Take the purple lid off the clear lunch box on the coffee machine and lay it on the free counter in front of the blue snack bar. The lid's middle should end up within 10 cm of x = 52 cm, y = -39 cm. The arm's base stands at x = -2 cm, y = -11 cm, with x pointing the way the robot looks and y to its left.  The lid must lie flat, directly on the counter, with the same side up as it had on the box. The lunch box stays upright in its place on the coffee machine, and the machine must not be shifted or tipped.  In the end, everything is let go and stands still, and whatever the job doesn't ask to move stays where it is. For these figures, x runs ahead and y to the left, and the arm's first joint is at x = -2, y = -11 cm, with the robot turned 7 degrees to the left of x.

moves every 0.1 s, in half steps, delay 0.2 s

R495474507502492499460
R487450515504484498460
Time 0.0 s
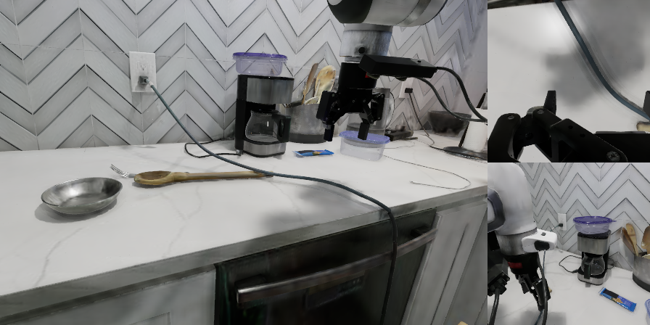C518 R559531397500600505405502468087e581432279

R477412531507470497460
R466380541509462496463
R458360551509454496472
R453352558510450493481
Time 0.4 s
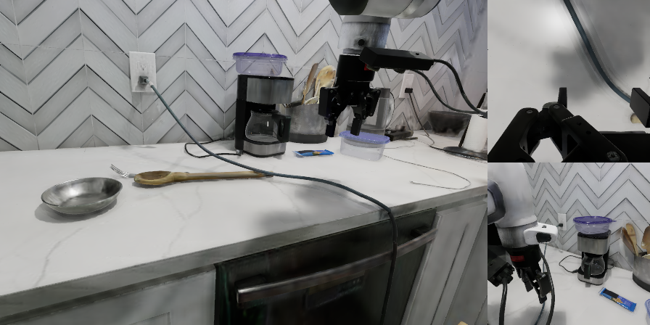C518 R556523401499600509409503458057e581432279

R444358569509448491490
R441366580509448491500
R433380592506448490500
R428390604506448490500
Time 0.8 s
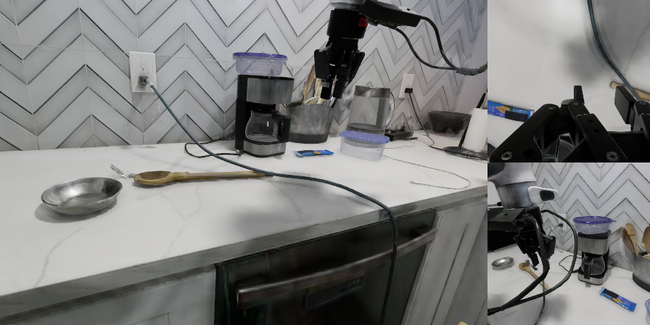C518 R548501409497598517422509438037e580432282

R419402612506448490500
R413408620505448491500
R418426611504454494500
R425440603504460494500
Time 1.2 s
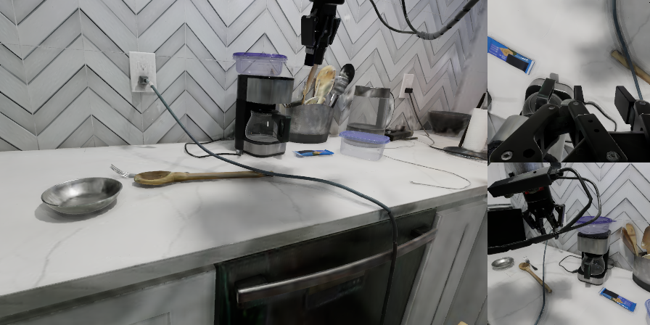C518 R538486423497597523441517421037e575432292

R432450593502464495500
R447462570500472496500
R447466570501472497500
R444466572503470496500
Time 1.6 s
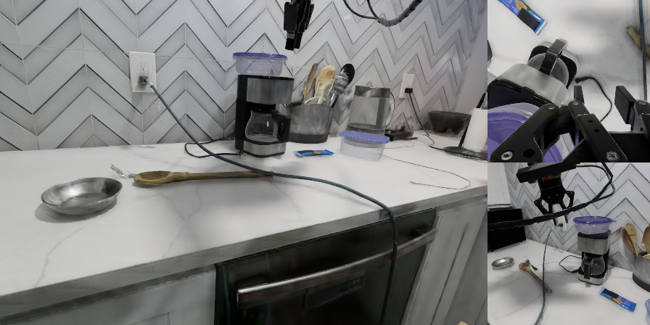C518 R529479434495597525454521413037e568434304

R438466579503468496500
R448472567503474496500
R448478567503474496500
R453482563501476497500
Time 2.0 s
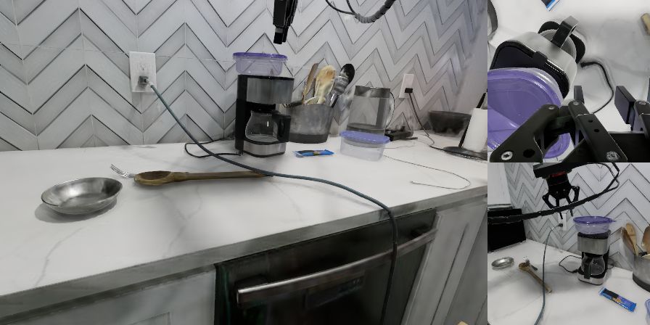C518 R521475445493596528468524408037e562438314

R455484559502478499500
R464486550502482499500
R471488545502484499500
R476490538500484500500
